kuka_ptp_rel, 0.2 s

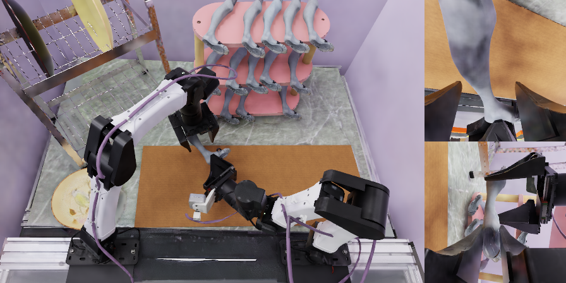R joints 67 88 19 60 23 -83, 232 -4 139, 71 68 -15, 14 6 99, 21. L joints -37 118 110 -76 1 -61, 300 35 134, 7 -8 -99, 40 -91 10, 71. Camera -184 19 944, 52 -2 -86, 0 -100 3

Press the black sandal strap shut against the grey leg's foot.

R: GRIP(0.0)
L: PTP_REL {A1 -1.02, A2 -0.45, A3 -0.87, A4 0.38, A5 0.05, A6 -0.86}
L: GRIP(71.9)
